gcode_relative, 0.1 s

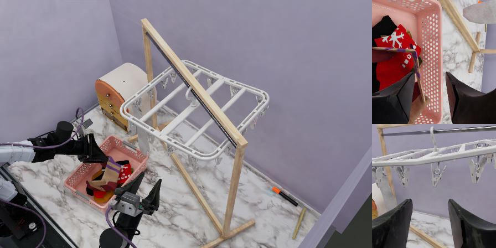R 270 -181 462, 85 29 43, 32 -95 0, 50. L 338 176 149, 78 -41 -47, 11 -65 75, 45. Camera -86 -638 1371, 48 43 -76, 67 -74 0

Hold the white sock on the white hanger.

T1 G91 G1 X0.0 Y0.0 Z0.0 A0.0 B0.0 C0.0 S50.5
T2 G91 G1 X2.2 Y-0.1 Z3.6 A1.6 B-3.0 C-2.0 S50.6
